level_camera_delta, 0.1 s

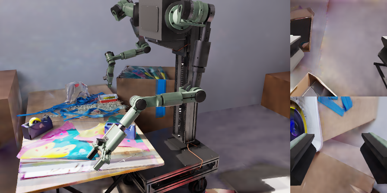R -319 693 2237, -19 70 69, -18 -71 68, 52. L -229 661 968, -63 69 -34, -47 1 88, 75. Base. Camera 869, 0 34 94, 100 0 0

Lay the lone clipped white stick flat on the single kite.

R500500500500500500501 L500500500500500500500 B498490496
